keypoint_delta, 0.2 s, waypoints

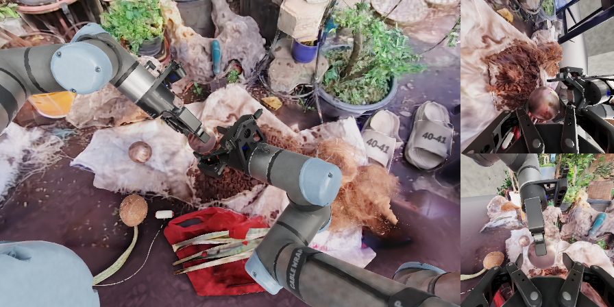R -51 543 310, -71 47 53, 60 0 80, 88. L -68 548 321, 67 66 -33, 49 -74 -46, 66. Camera 761, 1 89 45, 100 -2 0

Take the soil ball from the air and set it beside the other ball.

R560455455500501500500499500 L500500501480529517520470480
